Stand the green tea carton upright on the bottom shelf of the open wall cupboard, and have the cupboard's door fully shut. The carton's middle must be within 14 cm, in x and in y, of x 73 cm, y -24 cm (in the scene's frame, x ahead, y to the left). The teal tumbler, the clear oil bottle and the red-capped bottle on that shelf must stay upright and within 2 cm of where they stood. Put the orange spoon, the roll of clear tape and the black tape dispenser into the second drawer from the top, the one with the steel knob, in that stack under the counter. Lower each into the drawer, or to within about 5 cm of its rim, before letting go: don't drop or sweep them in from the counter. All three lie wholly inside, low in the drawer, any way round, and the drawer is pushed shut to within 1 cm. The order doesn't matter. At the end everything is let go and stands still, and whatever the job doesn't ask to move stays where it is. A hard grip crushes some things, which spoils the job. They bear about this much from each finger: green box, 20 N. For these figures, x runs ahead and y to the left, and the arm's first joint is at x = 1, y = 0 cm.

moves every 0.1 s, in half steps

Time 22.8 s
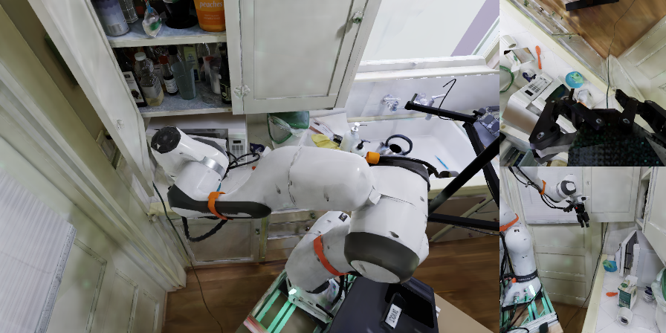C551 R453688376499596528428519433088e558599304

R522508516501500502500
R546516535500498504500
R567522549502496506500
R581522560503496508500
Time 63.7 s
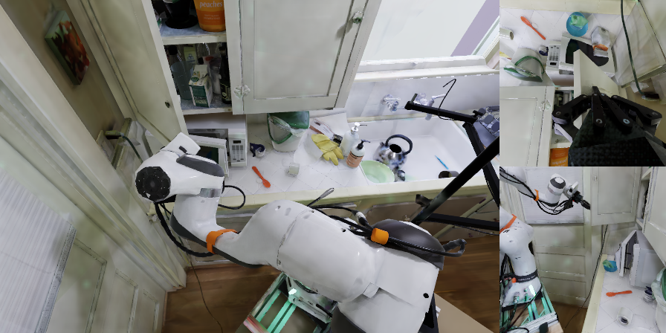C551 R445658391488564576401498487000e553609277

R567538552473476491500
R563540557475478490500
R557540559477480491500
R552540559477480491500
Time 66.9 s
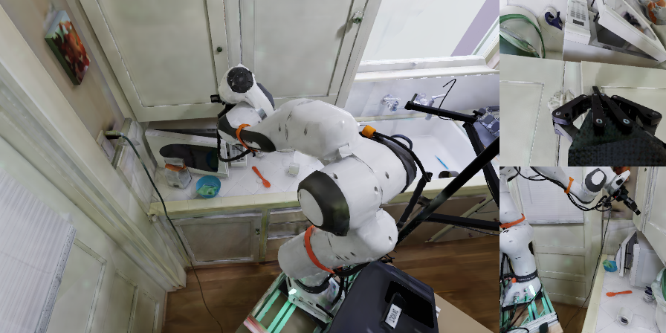C551 R476659460480570569403498475000e548597318

R485532521496496493500
R485532521496496493500
R485532521496494493500
R486532519496494493500
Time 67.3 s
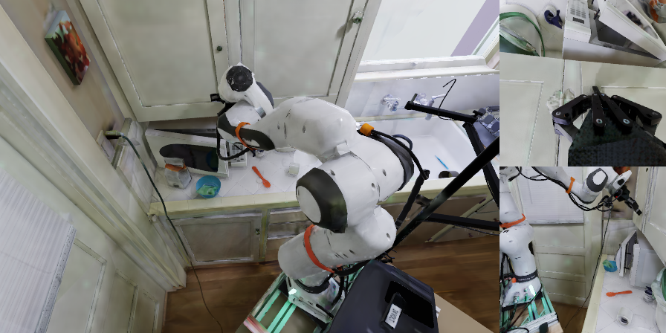C551 R475659462481570569403498475000e547597320

R486532516496494493500
R487532513496496493500
R488532510496496493500
R487528509495496496500
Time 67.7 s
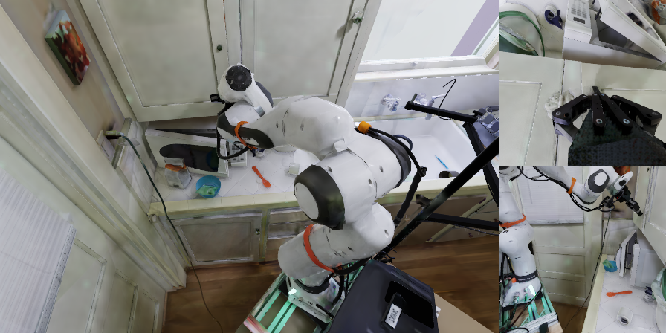C551 R475661463481571568403499474000e547597321

R489520505
R491510501
R500500500
R500500500
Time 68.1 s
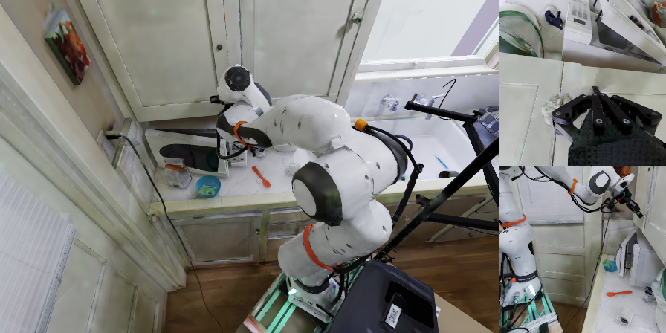C551 R475662463481572567404500473000e546597323

hold
hold
hold
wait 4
R507504474496502500514
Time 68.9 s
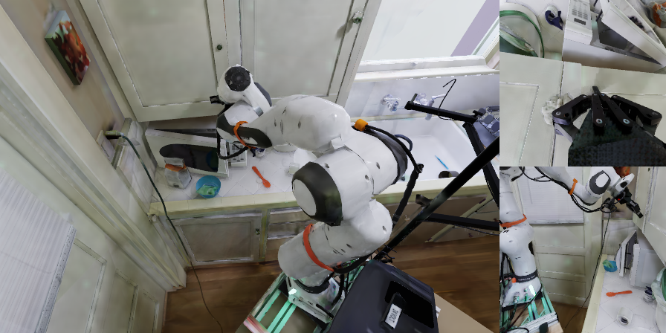C551 R475662463481572567404500473000e546597323

R514510448490502499500
R525514420486502497500
R537518395482502497491
R533512403485502498490
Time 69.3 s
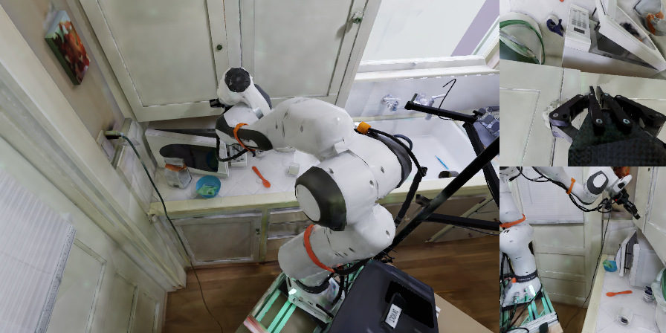C551 R475664458482574564404500473008e547597319

R541520398483502496492
R549532395482502497500
R555544389479502497500
R547534406483502496500
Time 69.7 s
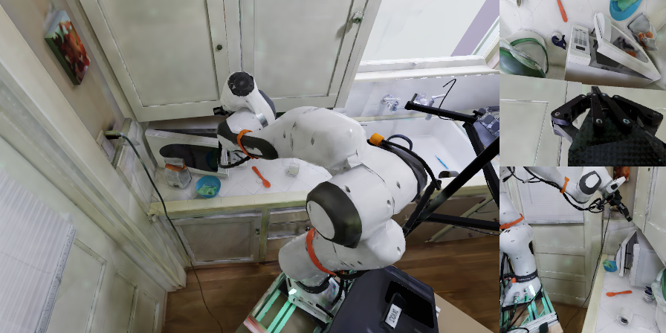C551 R480668448484579559404500473004e551597312

R549542409483502496514
R553550412483502496512
R558564408481502496509
R549552421483502499500
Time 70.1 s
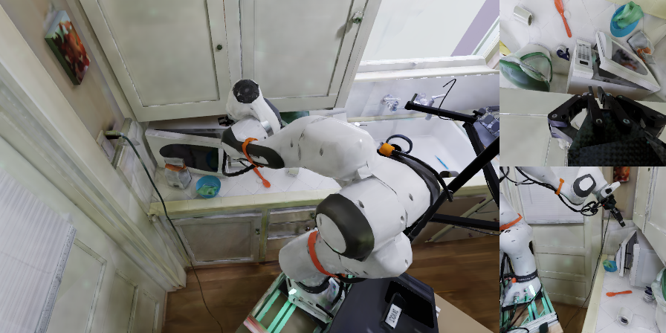C551 R485674440486583555404502473016e554598307

R550556423483502499510
R553560423482502497511
R559572422481502496509
R548558431485502498500
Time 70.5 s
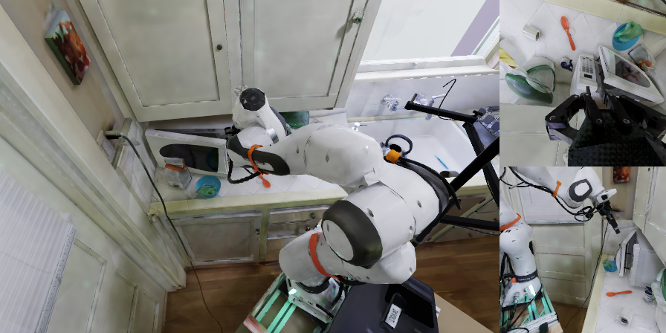C551 R492683435489586549404503474027e557599304

R548560431485502498512
R549562428485502498512
R556570424482502497510
R545556433485500498500
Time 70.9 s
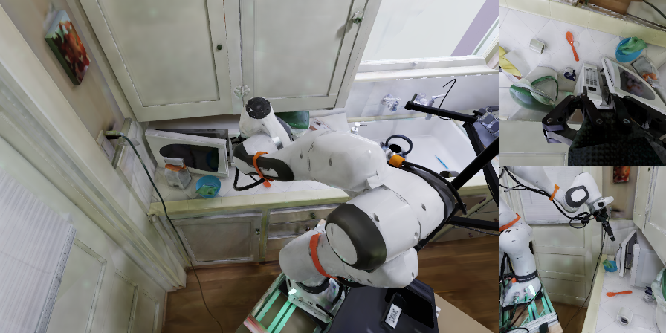C551 R498692429491589545404504474039e558599302

R547560432485502495512
R547564432484502494512
R553574428483504492510
R547558439487504494500
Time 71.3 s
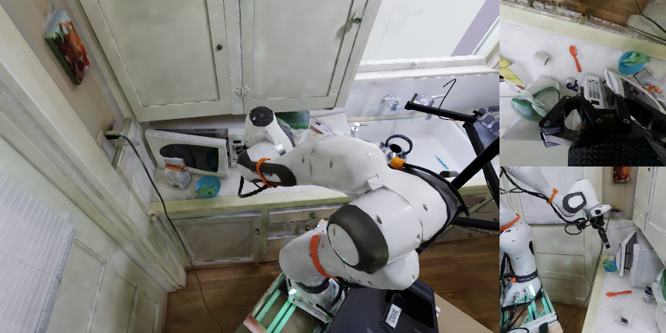C551 R503701423494592539404505474051e559599302

R552560440487504491511
R556564443489504486511
R562574441486504483509
R553560449490504485500
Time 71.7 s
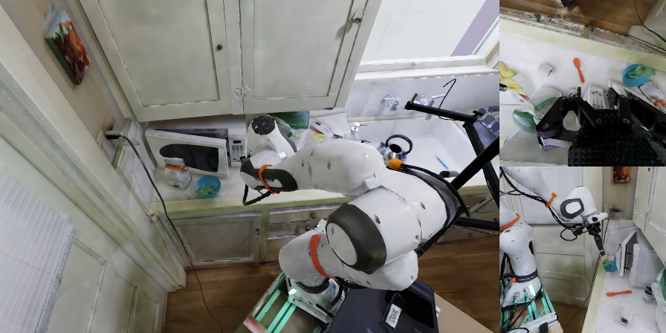C551 R507709419498594534404508474062e558599302

R551564450491506482500
R551570450489506479500
R555582448489508476500
R546566456490510480500
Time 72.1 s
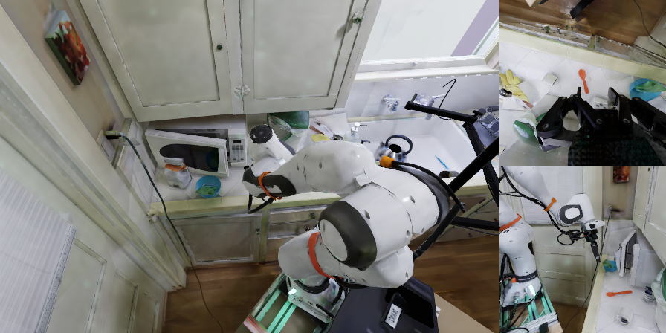C551 R513718414506595530405515473062e556599303

R547570458490510478500
R550572459491510475500
R554584454492510472500
R545568459492510477500
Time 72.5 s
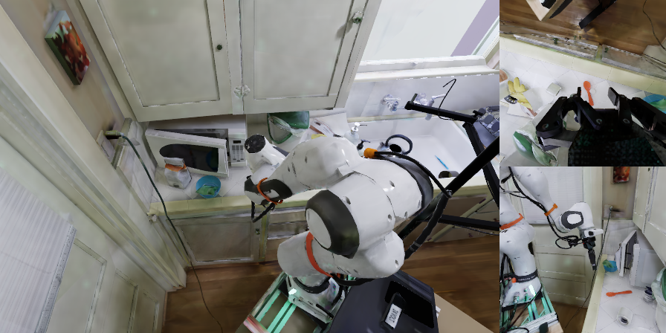C551 R518728410517595526406524474062e551598308

R543570460494510475500
R546574464494510473500
R551582460493512467500e465500582
R542566466493512474500e475500568
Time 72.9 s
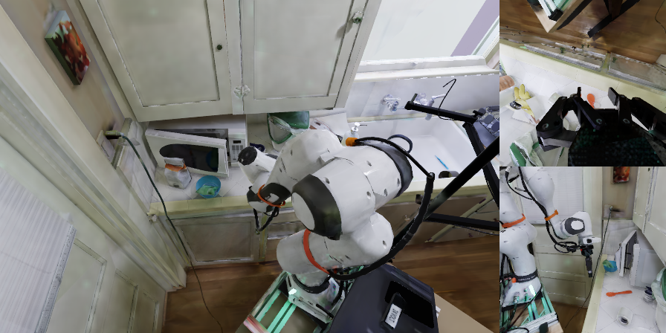C551 R523740404530593521410535474062e545597318

R542568469494512473500
R543568475495510470500
R548578471496510464500
R538562478496510472500
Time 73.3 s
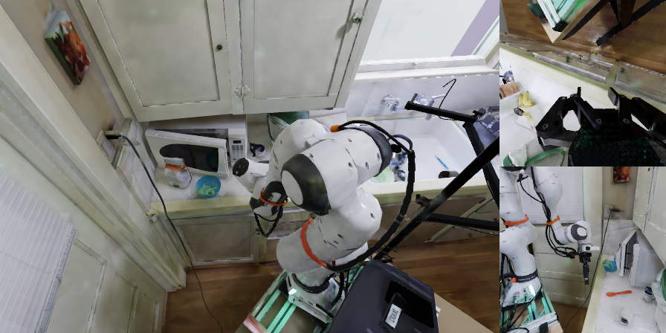C551 R528749401541589518414545474062e541598329

R536566479497510473500
R539570482499508469500
R545580478502508466500
R536564482502506473500
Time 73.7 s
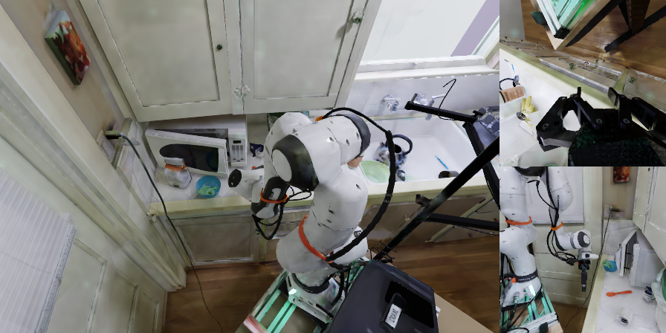C551 R533761397554583515421556475062e537603346

R531570482504506473500
R532572487509502473500
R536580486512500471500
R529564486511500476500
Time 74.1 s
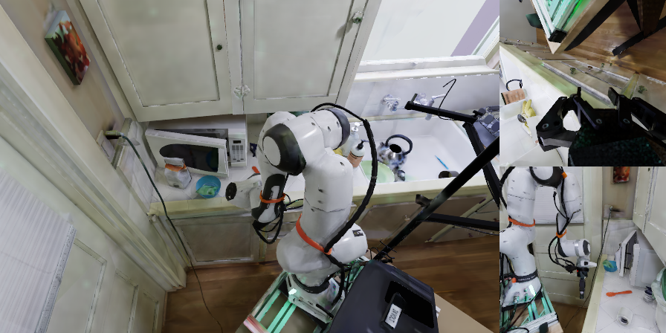C551 R536770395562577516427564475062e534610360

R531568492516498478500
R532572501522494479500
R535578503528490477500
R538586504529490479500
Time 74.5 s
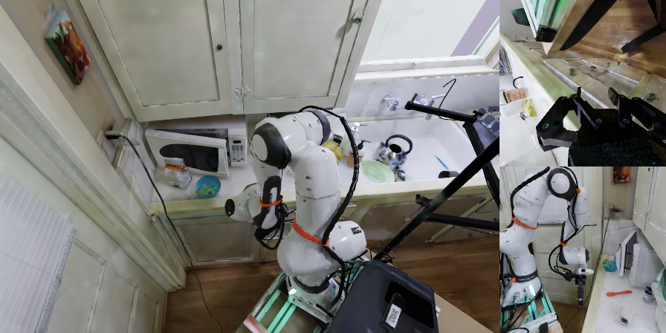C551 R540783394568569525435573478062e526623373

R540590507529490479500
R543590511529488482500
R534566512524492485500
R535564513522494486500e442594528
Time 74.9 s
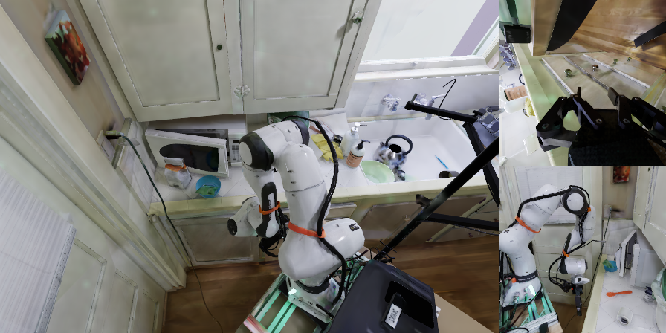C551 R546796394572560535442580482062e518639382

R539562516521494484500
R543568520521492484500
R536552515517494486500
R537558514516496488500
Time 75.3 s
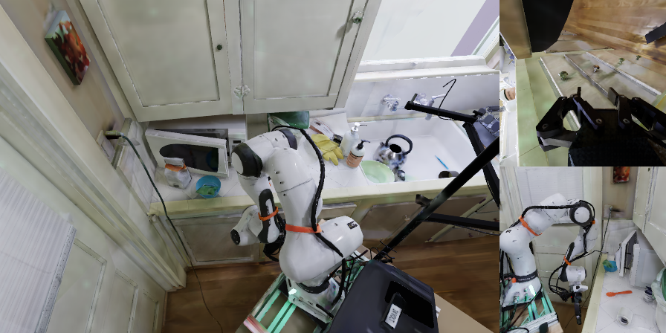C551 R551806395575553540448584486062e511653386

R541560516516496485500
R546568520516496485500
R539552516516496488500
R540558515514496489500
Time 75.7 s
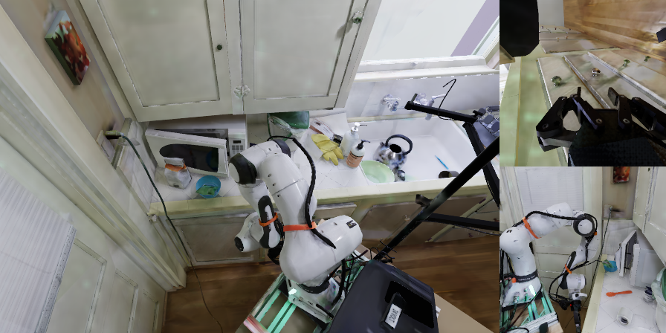C551 R557816397578546543454588489062e509667388

R541560516515496486500
R543562520515496486500
R535550518513496487500
R531546516512496490500
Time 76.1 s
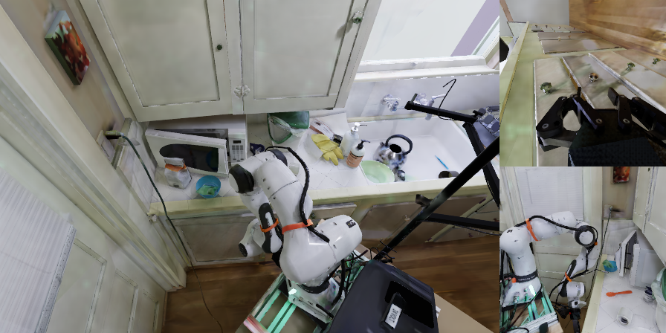C551 R563825398580541544459591491062e508679388

R526538514512496490500
R522530516513496491500
R518524517512498492500
R516516514510498494500
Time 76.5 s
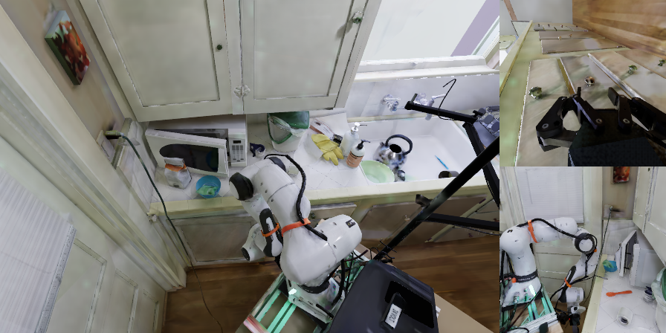C551 R567833399581536546463593493062e508690387

R513510513510498494500e486530485
R510504512508498495500e486524485
R509502511508498495500
R508500509508500495500
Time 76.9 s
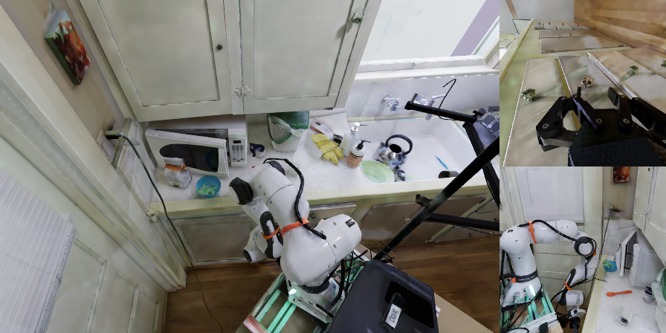C551 R569836400581534548465593493062e507695386

R509500506508500495500
R508494505509502496500
R505490504509502496500
R502484503508502497500
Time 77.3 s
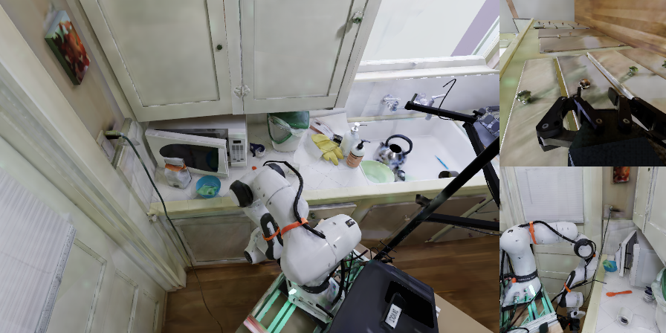C551 R570838400581533548466594494062e508698386

R500480504508502497500
R500478504508502497500
R500478504508502497500
R499480503506502498500
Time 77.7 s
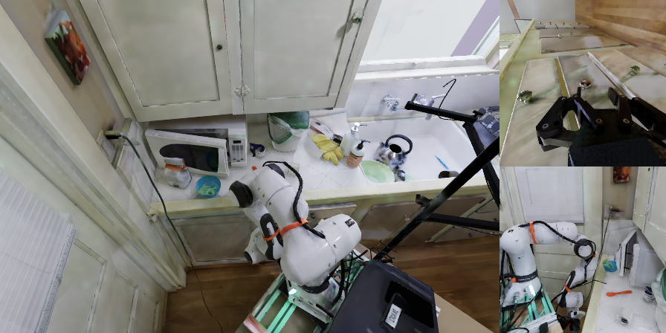C551 R570838400581531549466594495062e507698385

R498484501
R498488501
R500490500
R502492499
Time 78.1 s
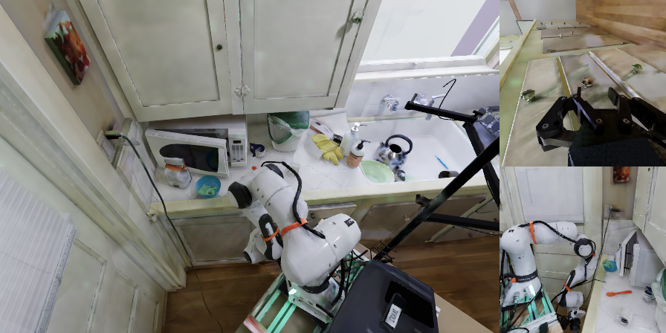C551 R569837401582530549467594497062e506698385

R503492498
R502494496
R502498496
hold
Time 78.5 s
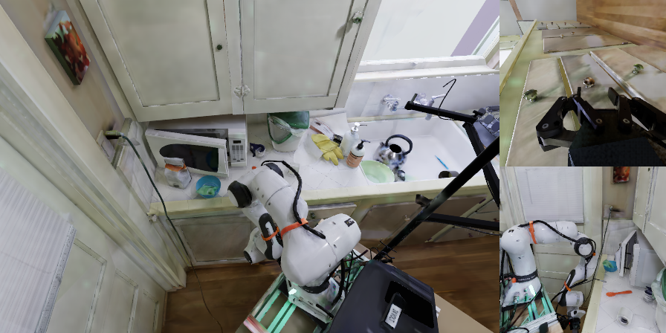C551 R570835401582530549467594497062e506697385

hold
R499504498
R499504498
R500504500
R500504500
R500504500
R500504500
R500504500
R518508510
R536514520
R535514521
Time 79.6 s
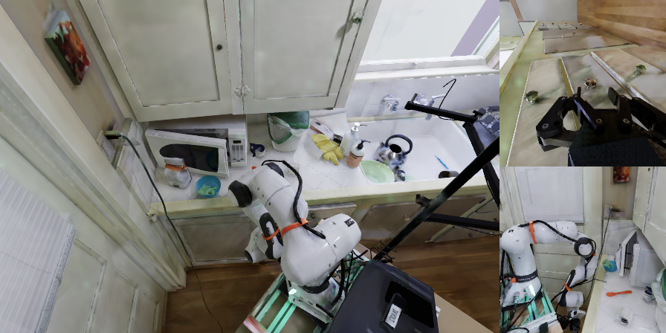C551 R572835401582530548467595498062e507696386

R540520525
R538526526
R536528527
R527528520
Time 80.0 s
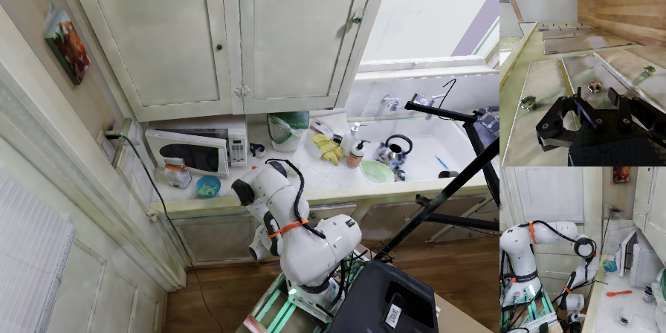C551 R578835404583530547467595498062e509697387

R524528518
R520528516498496501500
R518528517
R518528517
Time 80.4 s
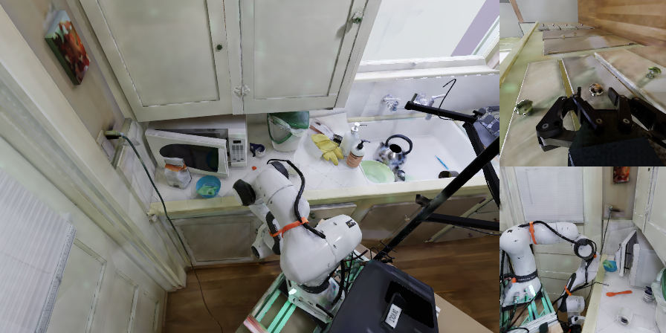C551 R580836406583529547468595498062e511698388

R520528516
R520528516
R518528517
R513526513
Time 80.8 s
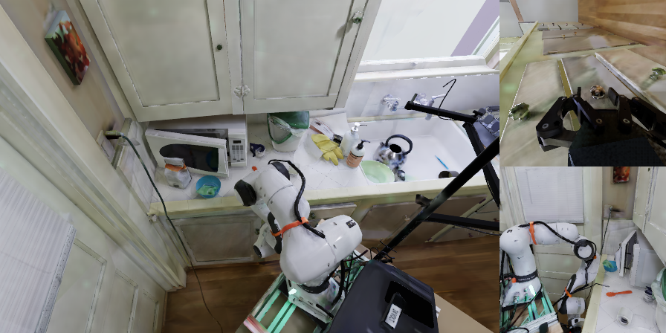C551 R583836407583529548468595498062e512699388

R508524512e518518505
R504522509e517516504
R503522508
R502520506
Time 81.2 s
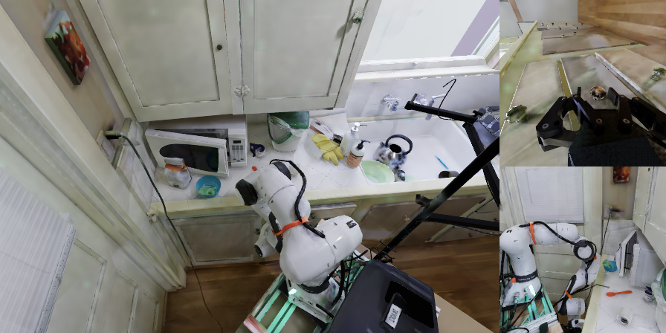C551 R584837408583529548467595498062e513699389

R499520506
R499518503
R498514501
R498508501
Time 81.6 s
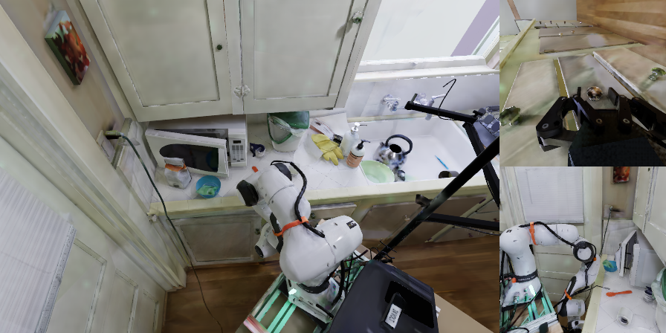C551 R584839408582530549467594497062e514701389

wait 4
R500496500
R500496500
R500496500
R500496500
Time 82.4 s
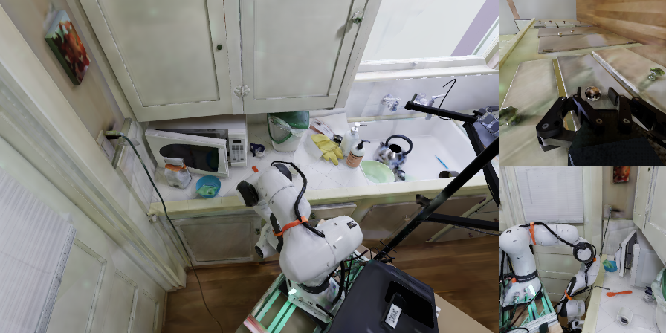C551 R584840408582530549467594497062e514701389

R500496500
R500496500
R500496500500500500460
R500496500500500500460
R500496500500500500460
